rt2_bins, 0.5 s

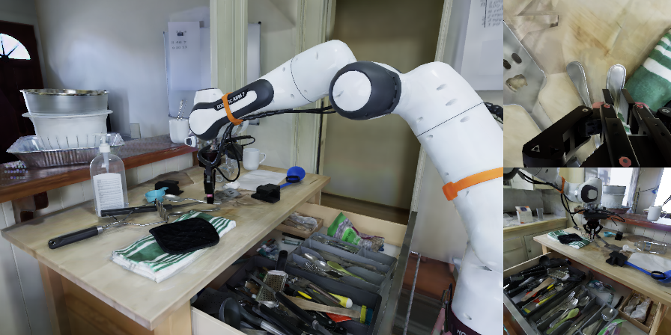R 729 22 58, 0 0 -100, -70 72 -1, 16. Camera 26 629 430, 63 -73 -28, -75 -66 1

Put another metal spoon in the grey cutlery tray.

0 128 128 128 128 128 128 255
